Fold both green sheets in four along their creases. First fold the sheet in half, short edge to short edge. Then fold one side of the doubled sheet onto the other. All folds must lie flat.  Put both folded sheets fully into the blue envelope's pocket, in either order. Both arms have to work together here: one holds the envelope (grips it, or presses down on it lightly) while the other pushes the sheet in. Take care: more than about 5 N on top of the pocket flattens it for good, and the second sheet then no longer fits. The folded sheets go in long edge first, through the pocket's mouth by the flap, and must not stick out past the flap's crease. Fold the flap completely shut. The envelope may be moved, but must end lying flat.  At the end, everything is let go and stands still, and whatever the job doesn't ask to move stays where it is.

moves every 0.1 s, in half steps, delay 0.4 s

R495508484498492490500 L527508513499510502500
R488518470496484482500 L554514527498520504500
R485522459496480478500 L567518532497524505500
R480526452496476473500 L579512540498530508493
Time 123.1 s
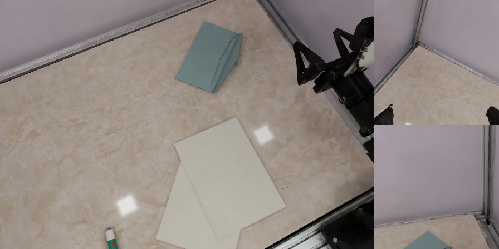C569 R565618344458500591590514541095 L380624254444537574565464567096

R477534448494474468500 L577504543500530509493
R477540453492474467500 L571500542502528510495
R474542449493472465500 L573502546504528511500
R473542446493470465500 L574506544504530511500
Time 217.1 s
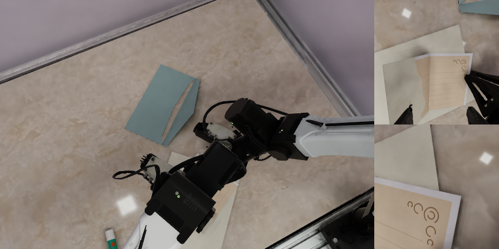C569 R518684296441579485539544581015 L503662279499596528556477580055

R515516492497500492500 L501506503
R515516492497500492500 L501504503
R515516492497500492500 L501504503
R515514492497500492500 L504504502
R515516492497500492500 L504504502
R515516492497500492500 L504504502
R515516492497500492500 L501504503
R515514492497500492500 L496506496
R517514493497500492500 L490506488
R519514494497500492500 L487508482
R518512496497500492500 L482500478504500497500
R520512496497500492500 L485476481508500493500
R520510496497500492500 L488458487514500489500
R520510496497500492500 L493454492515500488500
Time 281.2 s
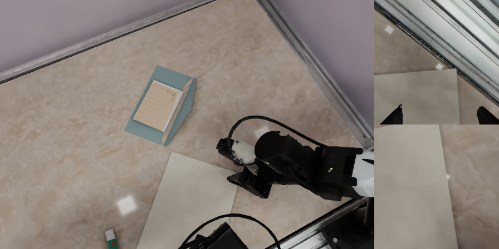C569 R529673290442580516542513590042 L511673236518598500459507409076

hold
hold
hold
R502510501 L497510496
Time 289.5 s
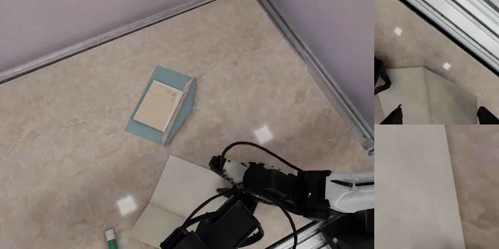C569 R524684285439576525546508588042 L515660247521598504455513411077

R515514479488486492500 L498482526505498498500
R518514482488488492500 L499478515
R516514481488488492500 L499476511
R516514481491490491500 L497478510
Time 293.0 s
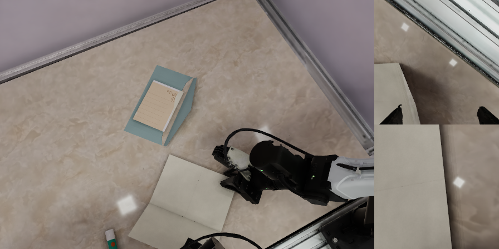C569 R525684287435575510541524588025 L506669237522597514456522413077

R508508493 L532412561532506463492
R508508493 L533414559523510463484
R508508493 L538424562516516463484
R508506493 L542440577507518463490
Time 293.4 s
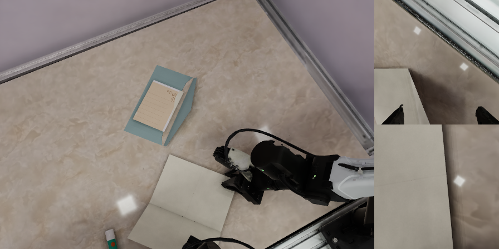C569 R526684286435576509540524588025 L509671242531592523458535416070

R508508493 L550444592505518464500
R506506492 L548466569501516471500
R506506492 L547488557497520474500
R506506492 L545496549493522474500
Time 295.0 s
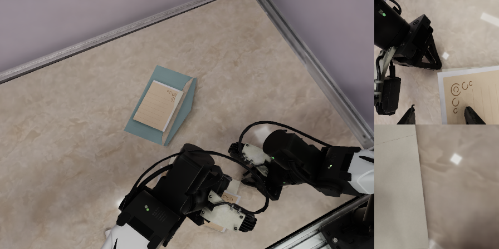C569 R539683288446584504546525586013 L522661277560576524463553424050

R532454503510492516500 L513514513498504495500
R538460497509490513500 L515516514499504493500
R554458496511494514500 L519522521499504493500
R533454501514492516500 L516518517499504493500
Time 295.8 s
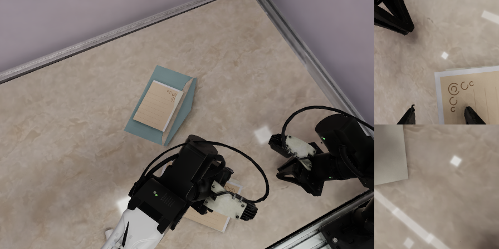C569 R558673288442581506546526585013 L523668283560577523462552424050

R483466521514494516500 L519526516503504490500
R475466523516494517500 L520512514505504489500
R473468527516494517500 L520502514506504487500
R472468529517496515500 L520500514506504487500
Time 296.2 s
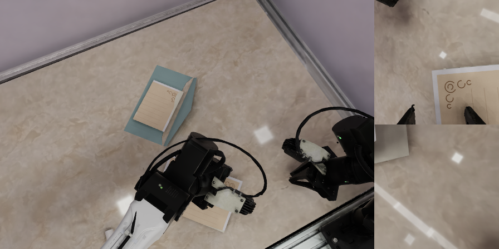C569 R564673286443582503545528585013 L524675285559578521461550423050

R471466530517496515500 L519504512506502487500
R473468531517498515500 L516504508505502489500
R473468531517498515500 L515504505505502489500
R477470529516500513500 L512506499503502490500
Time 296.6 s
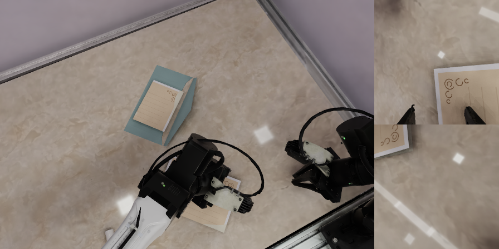C569 R565672285442581503543528586013 L524679286559578521461550422050

R481474524512500511500 L509510496502502492500
R487478521510500507500 L506514492499502493500
R491484513506500505500 L506512492499504493500
R496492507 L508506493499504493500
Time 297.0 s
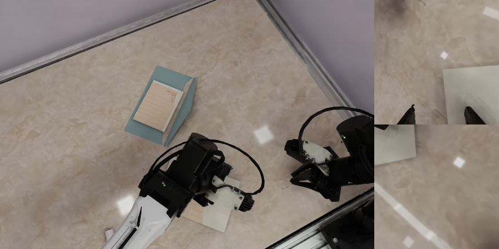C569 R564671285440580504541527587013 L525679287560577523462552424050

L507506495499504493500
R504504497 L507506495499502493500
R504504497 L508506493499502493500
R504504497 L507506495
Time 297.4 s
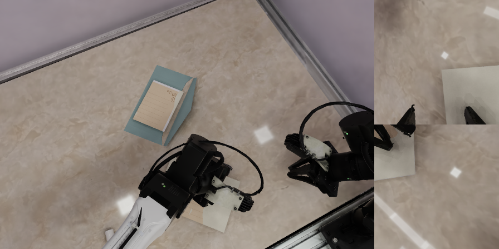C569 R561668288436576508540524589013 L525680287560576523462553424050

R502504496 L506502496
R502504496 L506494501
R502502496 L502496501
R502502496
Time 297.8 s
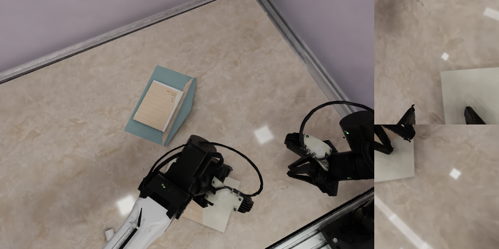C569 R561668289436576508540524589013 L525681287561576522462553424050

R502502496
R502502496
R502502496
R502502496
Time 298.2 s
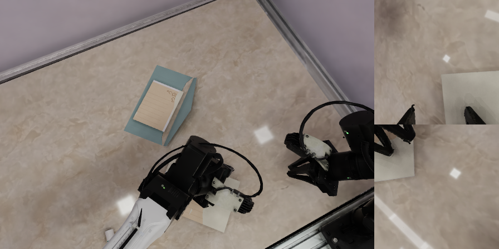C569 R561668289436576508540524589013 L526681287563574522462554425050

R502502496
hold
hold
hold
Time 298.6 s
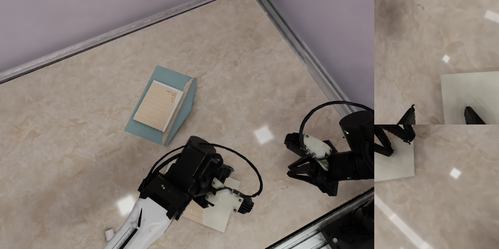C569 R561668289436576508540524589013 L526681287563574522463554424050

hold
hold
R488502492499510497500 L498478499
R477502484498520495500 L499456497
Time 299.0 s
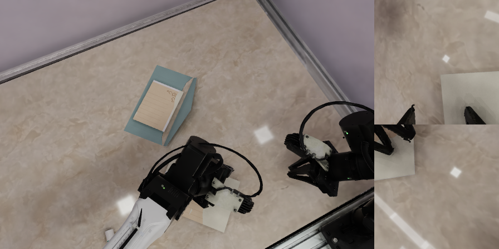C569 R562668288436577507540525588013 L526681287563574522463554424050

R466504478497530492500 L499436497
R465508489497544492500 L502412501
R468512502497554492500 L495408506499486497500
R469514509499560493500 L487414509495470497500
R466512510501560494500 L476430508488458496500
R462506512503562495500 L467450508485450499500
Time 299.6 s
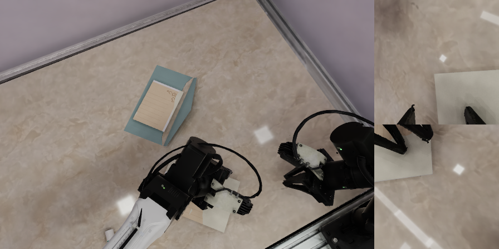C569 R557667282438578506540525588013 L525682285561576520462551423050

R458498512504562497500 L461472503479446503500
R450486515505562503500 L458482503476444504500
R446478513508560506505 L457480505476442504500
R445478511507558508505 L455476504479442503500
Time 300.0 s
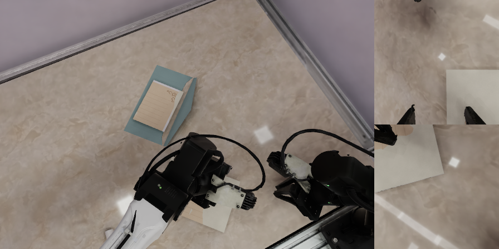C569 R553670277445583511554525580013 L524674286560576523472548417050

R447482507507556508506 L453472503479442503500
R449482503507554508500 L453468503481442502500
R450484502508552506500 L455470504481440502500
R453486499507552504500 L453472503479440503500
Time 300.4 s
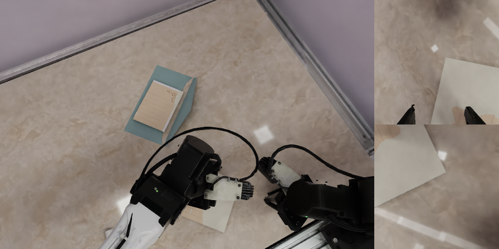C569 R548672273455587520571521567015 L519675285553581527492536407050

R460490500506552501500 L454474502479440503500
R465494498507548499500 L454474502479442503500
R469494495508548497505 L457466505481442502500
R471496495507546495505 L460460509483442503500
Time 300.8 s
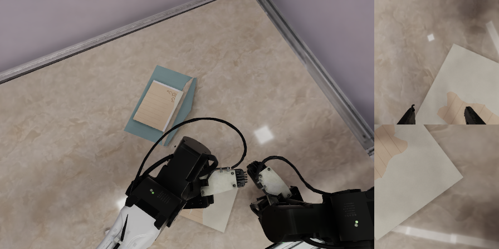C569 R540671270461588528583520552019 L514674285545585529517525404050

R483506503509538496500 L462454512484442501500
R495516511511530496500 L461456514484442501500
R509514518513520497500 L460466509483442503500
R511506519514514498500 L457474505480442504500
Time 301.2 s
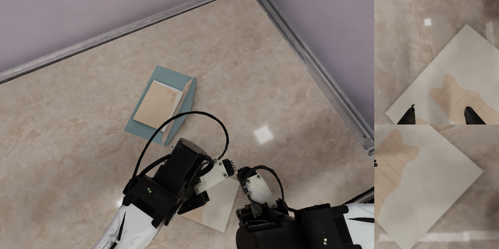C569 R532671266469589532592520535022 L508676283534590527541512409050

R508498520513508500500 L456482503479444505500
R506496519513506500500 L456488503477444506500
R506498519513504500500 L454496502475444505500
R506498519513504500500 L453506499471444508500
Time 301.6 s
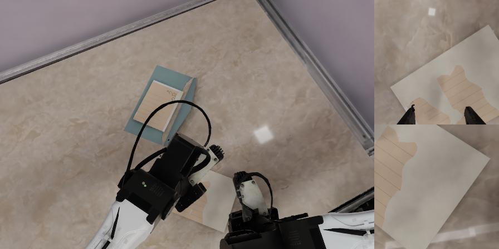C569 R530674264474590534596518523023 L503673284528592526563503422050

R507498517512504499500 L453514492471446508505
R507500513510502498500 L457512492473450509505
R506502510506502496500 L464510491478458509500
R506504505 L473510495485470508500
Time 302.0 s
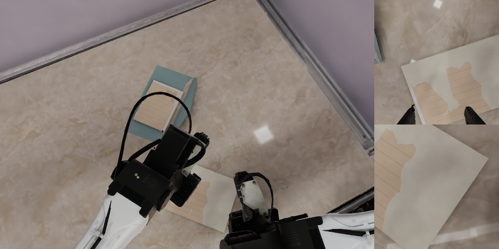C569 R530673265474590536596519522023 L499669285523595523580495441050

R505504503 L479516496489478508500
L482522495492484507500
L483524498494488508500
L485526499494490508500
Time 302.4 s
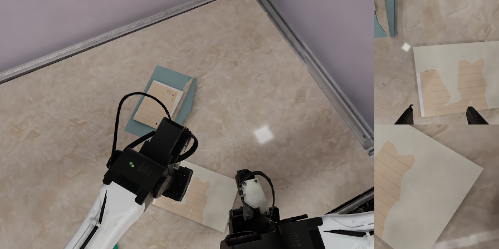C569 R530673267475588540596518522023 L494670284518597516592490461054

L485524499496494509500
L487524498496496509500
L487520498496498509500
L487518498498498508500
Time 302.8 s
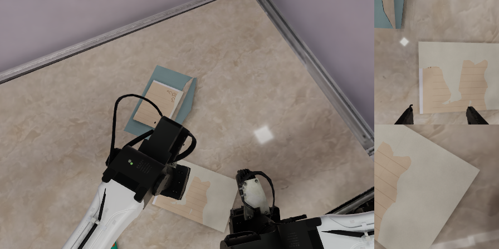C569 R531673267476588541596517521023 L493670284517598514594489469054

L487518498498500508500
L487516498498500508500
L489514499498500508500
L491512500497500505500
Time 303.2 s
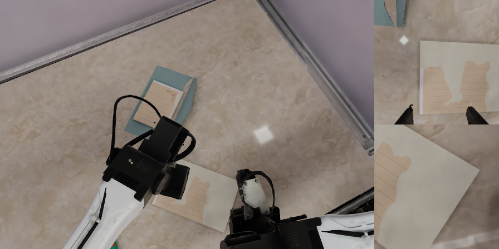C569 R531673267476588541596517521023 L493671284516598514595488471054

L494508499
hold
L501490503
L503488504
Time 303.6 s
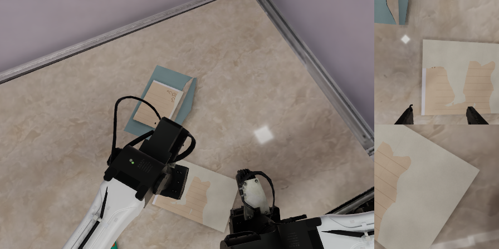C569 R531673267476588541596517521023 L492673284514598513595490472054

L504488504
L504488504
L504492504
L504494502
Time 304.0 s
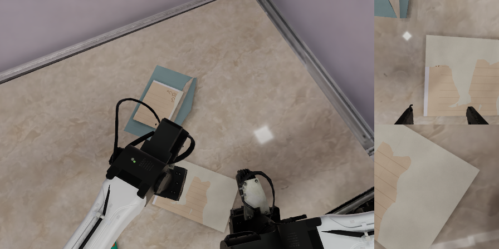C569 R531673267476588541596517521023 L491675283512599511596492472054

L502494501
hold
hold
R500510500 L502508501
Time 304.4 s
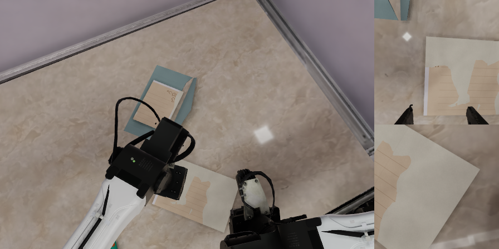C569 R531673267476588541596517521023 L491674284512599512596491472054

R502522501 L502520501
R504532502 L502532501
R503538504501498503500 L502542501
R497538501 L500550500
R491534500499498506500 L501550503502498501500
R487524500499496506500 L503542504
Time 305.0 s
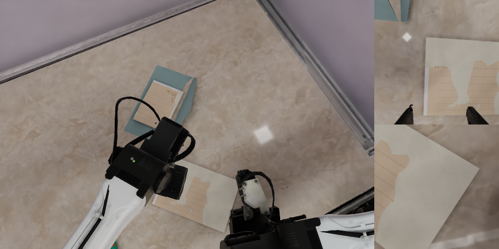C569 R531674267477588540596516522023 L491674284512598512596491472054

R487516500499498506500 L503538504
R489512499499496506500 L501534503
R491514500 L500536500
R493516501 L499538497
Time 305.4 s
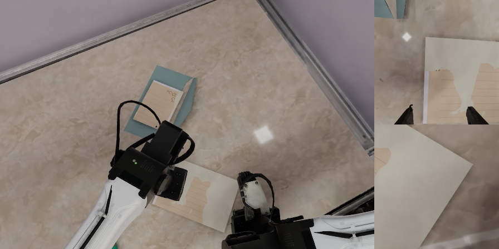C569 R533680267478589541597514522023 L491678284512598512596491472054

R493516501 L499540497
R493516501 L499540497
R495516502 L499542497
R495516502 L498544495
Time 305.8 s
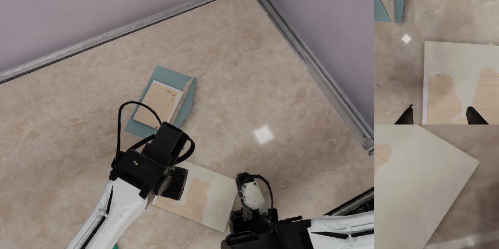C569 R532682267476588540596516522023 L491680285513598514596491472054

R495516502 L498544495
R493514501 L498542495
R495510502 L498538495
R497510501 L498534495
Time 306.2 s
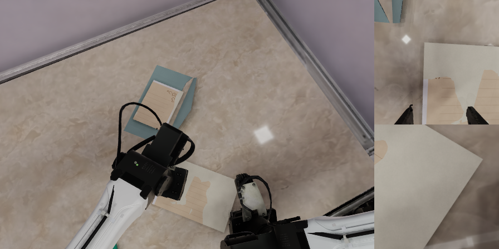C569 R532684267476588540596516522023 L491681285513598514595491472054

R499512502 L498532495
R499512502 L498530495
R499512502 L498530495
R500512500 L496528494
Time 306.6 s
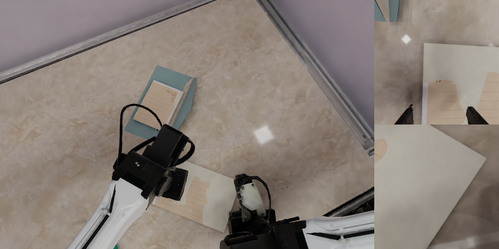C569 R532685267475588540596517523023 L491683285513598514595491472054

R502512501 L498520495
R504512500 L501506498
R504512500 L503504499
R504512500 L503504499
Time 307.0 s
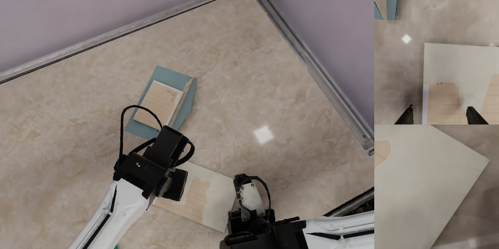C569 R531685267474588540596518523023 L491685285513598513596492472054

R502516501 L511504496
R496520503 L520504492499500497500
R493524505 L528504489
R491528504 L531504487498502495500
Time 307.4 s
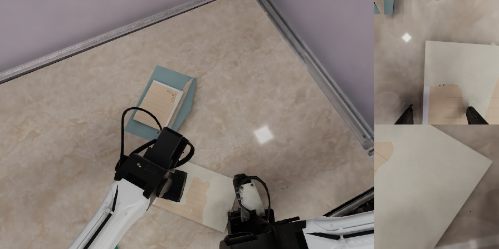C569 R531685267473587541595518523023 L491686284512598513596492473054

R493532505496502494500 L539504484498502495500
R494536504495502493500 L545504482496502494500
R500536500491502491500 L547504479496502494500
R508536497489500490500 L549504478495504493500
R512536495488500489500 L547504477496504491500
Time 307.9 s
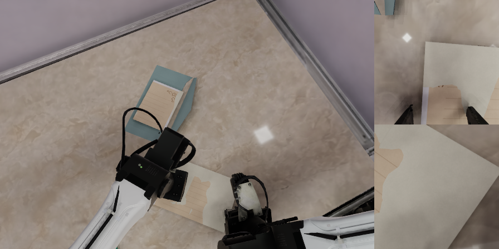C569 R529684268471585543595520524023 L492686284512598514596492474054

R512536495488500489500 L555502476494506490500
R512536495488502489500 L560502474493506487500
R512536495488502489500 L564502472493506487500
R512536495488502489500 L570502468494508486500
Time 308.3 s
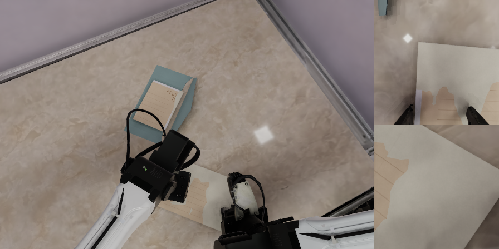C569 R527684269470584545595520525024 L493686284511598515597493475055

R512536495488502489500 L575502466492510485500
R512536495488502489500 L581502464491510482500
R512536495488502489500 L581502464491510482500
R512536495488502489500 L579502464491512482500
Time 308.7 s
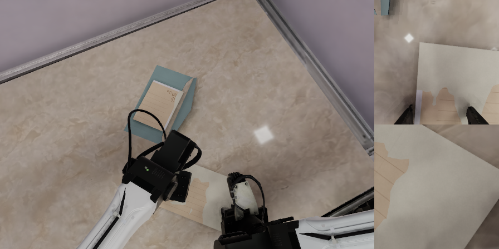C569 R527684269470584545595520525024 L493686284509598516597494477055

R512536495488502489500 L579500464492512480500
R512536495488502489500 L579500464490512479500
R510536494488502489500 L579500464490512479500
R510536494488502489500 L579500464490512479500
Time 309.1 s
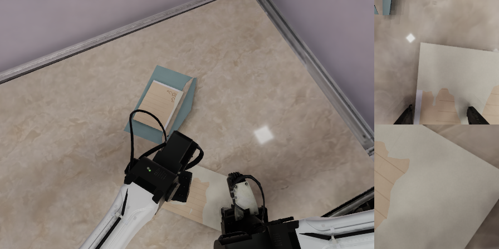C569 R527684269470584545595520525024 L493686284508598516598496478056

R512536495488502489500 L579500464490514479500
R512536495487502491500 L579500464490514479500
R512536495487502491500 L579500464490514479500
R512536495487502491500 L575492466490514479500
R512536495487502491500 L571484466490514479500
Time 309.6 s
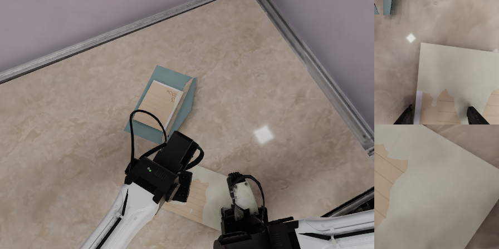C569 R527684269471584545595520525024 L493686284508598517598496479056

R512536495487502491500 L567476469491514478500
R512536495487502491500 L564470470489514477500
R512536495487502491500 L562462471489514477500
R512536495487502491500 L556454472489514477500
R512536495487502491500 L561444472490512475500
R512536495487502491500 L564436470490512475500
R511534496485502499500 L567428469490512475500
R511534496484502505500 L567422469492512476500
R510532498483500512495 L575420466492512476500
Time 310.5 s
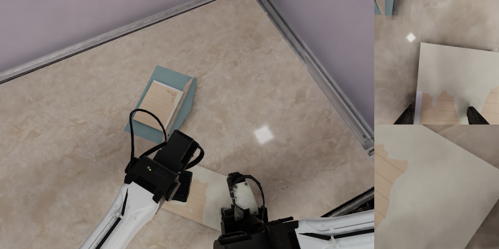C569 R527684269471584545595520525024 L493685284507598516598496478056

R510532498483500512495 L579422464492512476500
R508532497482500509500 L580426462493512479500
R507530495484500505500 L574440459492512480500
R507530495484500505500 L570456455489510481500
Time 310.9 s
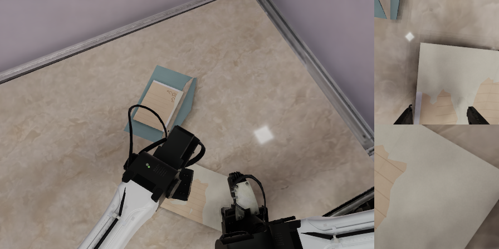C569 R527684269468584545594523525023 L494680284509599515597495478056

R510530494485498504500 L563468455488510485500
R510530494485498504500 L560472456488510485500
R510530494483498503500 L557474457487510487500
R513530493484498501500 L553480457487508487500
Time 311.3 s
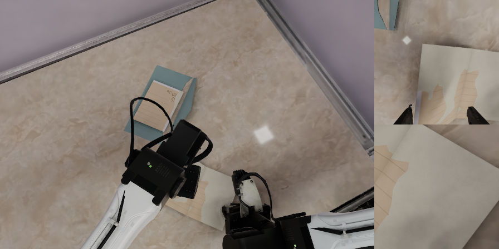C569 R527684270461582543592531524019 L498671284512598517597492477056

R513530491485498499500 L548488459486508488500
R515528492486496502493 L538494461487506491500
R515526492483496507493 L532494463487506491500
R515526492484496505500 L529498465487506491500
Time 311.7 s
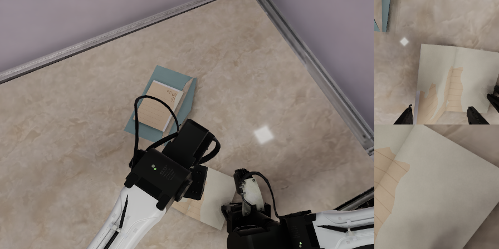C569 R526684270456580542590537523019 L502667283515597517596490475056

R516524490487494498500 L521492472489506495500
R517524488488494492500 L513488482494504495500
R519526489490494488500 L510486485495502497500
R521526490492494489500 L509484487
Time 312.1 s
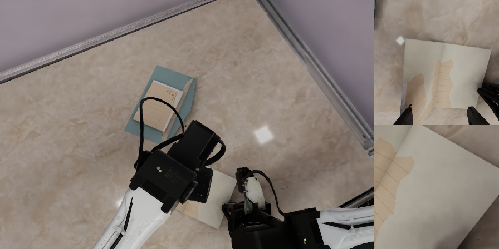C569 R526684271451577540587544521012 L505667281517597515596487474056

R521526490493494487500 L508482488
R522526491493494487500 L509486491
R522526491494496486500 L506492492
R522526491494496486500 L504496496
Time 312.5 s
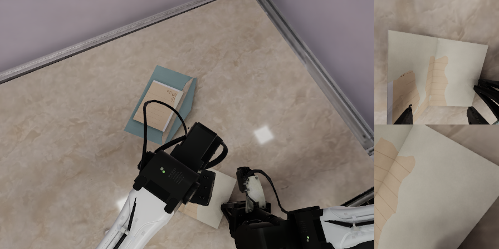C569 R525684271448576539586548520012 L506667280518598512595485474056

R522526491494496486500
R522526491494496486500 L498498504
R522526491494496486500 L498498504
R522526491494496486500 L500498504
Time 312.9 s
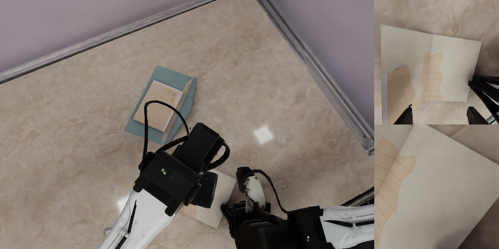C569 R525684271448576538585548521012 L507666278519598510595484473056

R522526491494496486500 L500498504
R522526491494496486500 L500498504
R522526491494496486500
R522526491494496486500
R522526491494496486500
R522526491494496486500
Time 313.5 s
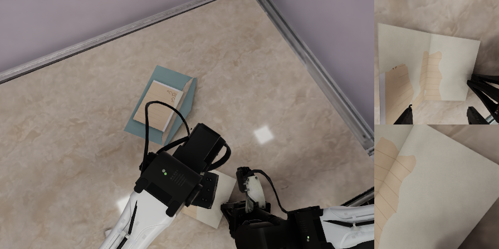C569 R525684271448576538585548521012 L507665278520597510595484473056

R522526491494496486500
R522526491494496486500
R522526491494496486500
R522526491494496486500
R522524491494496486500 L483482507502500496500
R520522492494496486500 L467464512503500495500
R517520493494496486500 L443470520502500492500
R516518495494496486500 L418476530502500487500
R516518495494496486500 L427476524502502487500
R514516494494496486500 L450478524505504485500
R512514495494494486500 L477482520509508482500
R511512496494494486500 L488496510507510481500
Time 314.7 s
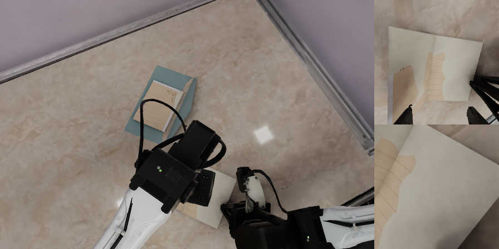C569 R525684271448576538585548521012 L504666279520598509595483475056

R509510496494496486500 L487502509507508481500
R511510496494496486500 L495506511506506474500
R511510496495496488500 L503510513505504467500
R511510496495496488500 L532494503509502460500
